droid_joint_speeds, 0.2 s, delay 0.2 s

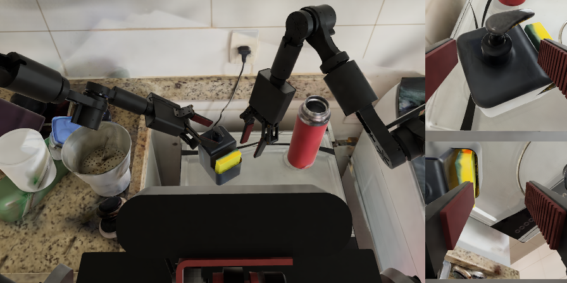R joints -37 81 87 -73 43 116 94, 481 -87 129, -12 22 -97, -81 -58 -3, 49. L joints -13 52 49 -88 -55 -20 -44, 558 19 90, 15 -73 -66, -98 -18 -2, 73. Camera -152 12 941, 63 1 -78, -1 -100 -2

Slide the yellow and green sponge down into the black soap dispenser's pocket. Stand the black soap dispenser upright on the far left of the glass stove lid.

[0.02, 0.01, -0.01, 0.05, -0.01, -0.01, -0.01, 0.42, -0.39, -0.43, 0.31, -0.40, 0.29, -0.07, -0.13, 0.13]
